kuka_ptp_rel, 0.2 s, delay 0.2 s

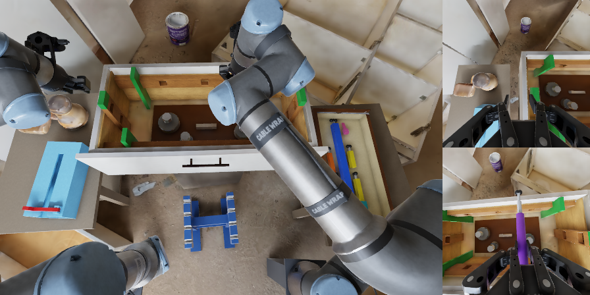R joints -51 -107 -70 -80 85 35, 621 -43 866, 22 8 -97, 6 -100 -7, 23. L joints -61 -88 -95 -68 82 23, 571 468 854, 34 3 -94, 8 -100 0, 51. Camera 148 6 1476, 37 -1 -93, 4 -100 2

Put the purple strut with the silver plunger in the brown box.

R: PTP_REL {A1 -5.38, A2 4.15, A3 -5.85, A4 3.36, A5 1.28, A6 -4.98}
R: GRIP(0.4)
L: GRIP(51.6)
